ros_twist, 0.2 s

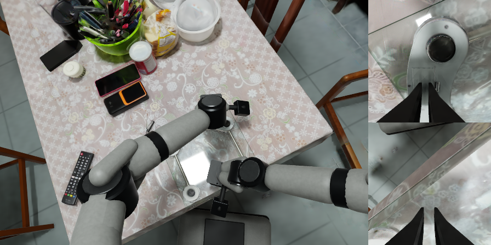R 315 38 16, 0 0 -100, 16 99 0, 12. L 500 91 30, 2 -1 -100, -99 -12 -2, 7. Camera 240 70 809, 29 14 -95, 11 -99 -11

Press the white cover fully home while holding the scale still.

right_twist: {linear: {x: 0.020, y: -0.016, z: 0.079}, angular: {x: 0.00, y: 0.01, z: -0.05}}
right_gripper: {position: 0.015}
left_twist: {linear: {x: 0.043, y: -0.004, z: 0.077}, angular: {x: 0.00, y: 0.00, z: 0.00}}
left_gripper: {position: 0.009}
